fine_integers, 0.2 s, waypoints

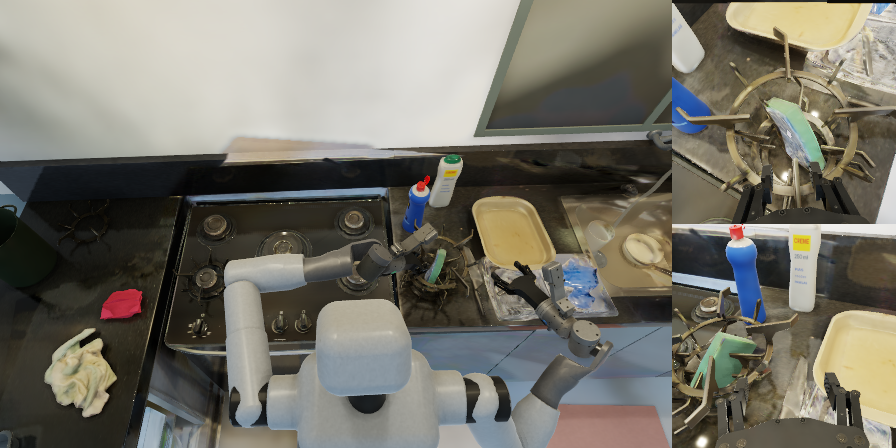R 368 -420 186, 87 40 -28, 42 -91 -1, 72. L 419 -192 161, 39 -62 -68, -85 -53 0, 37. Camera -156 37 1229, 55 2 -83, -1 -100 -2
36818,-41961,18579,-22732,-4886,-16916,7240,41935,-19162,16145,22509,-12560,9774,3659

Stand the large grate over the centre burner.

36818,-41961,18579,-22732,-4886,-16916,7240,41675,-19201,14409,22447,-12612,9639,3602
